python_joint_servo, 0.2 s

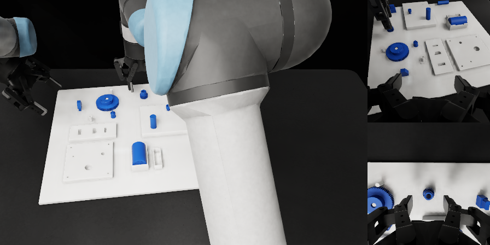R joints -166 -46 73 -116 -90 10, 686 64 52, -1 0 -100, 7 -100 0, 50. L joints -174 -56 92 -109 -132 114, 598 287 85, -13 -69 -71, -98 19 0, 85. Camera -119 4 697, 71 -5 -70, -6 -100 1
right.servo_j([-2.892, -0.809, 1.272, -2.025, -1.571, 0.177])
right.gripper.move(0.050)
left.servo_j([-3.031, -0.980, 1.604, -1.905, -2.310, 1.986])
left.gripper.move(0.085)

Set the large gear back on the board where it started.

right.servo_j([-2.882, -0.822, 1.251, -2.000, -1.571, 0.187])
